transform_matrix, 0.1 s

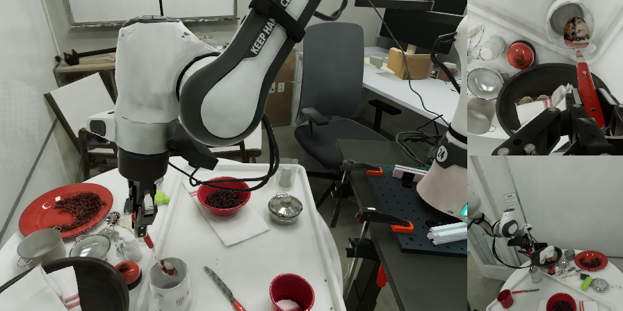R 639 209 256, 18 12 -98, -51 86 1, 18. Camera 434 572 638, 9 -85 -52, -99 -10 0
matrix: -0.839 -0.515 0.175 0.639 -0.501 0.857 0.119 0.209 -0.212 0.012 -0.977 0.256; gripper: 0.018

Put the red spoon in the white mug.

matrix: -0.838 -0.515 0.183 0.652 -0.503 0.857 0.109 0.211 -0.213 -0.001 -0.977 0.216; gripper: 0.000
